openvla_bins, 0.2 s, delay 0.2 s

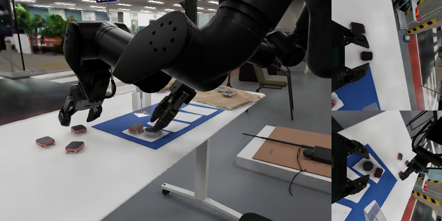R -39 47 761, -64 75 16, -14 -31 94, 63. L -276 42 784, -41 58 70, 77 -19 61, 60. Camera 306, 0 -95 -30

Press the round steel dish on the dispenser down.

121 91 153 128 152 136 7 128 129 128 127 128 127 75
